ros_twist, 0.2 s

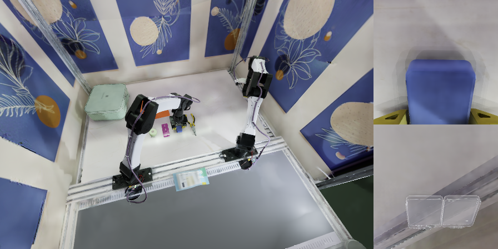R 411 -549 38, -9 -7 -99, 79 -61 -3, 86. L 249 3 9, -1 2 -100, -1 -100 -2, 36. Camera -272 89 813, 55 -14 -83, -25 -97 1

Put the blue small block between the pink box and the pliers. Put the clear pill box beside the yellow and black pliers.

right_twist: {linear: {x: -0.001, y: -0.002, z: -0.020}, angular: {x: 0.00, y: 0.00, z: 0.00}}
right_gripper: {position: 0.088}
left_twist: {linear: {x: 0.000, y: 0.003, z: 0.000}, angular: {x: 0.00, y: 0.00, z: 0.00}}
left_gripper: {position: 0.000}
